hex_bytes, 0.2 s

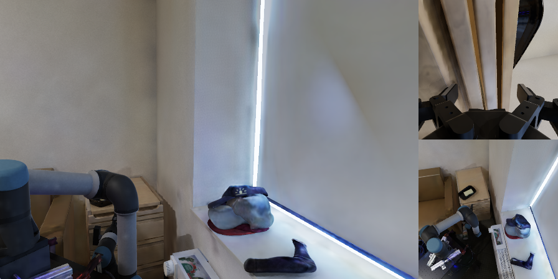R -458 607 1349, -6 -17 98, 15 -98 -16, 85. Camera 548, 0 13 99, 100 -2 0

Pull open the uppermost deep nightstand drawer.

81082B824800800800004
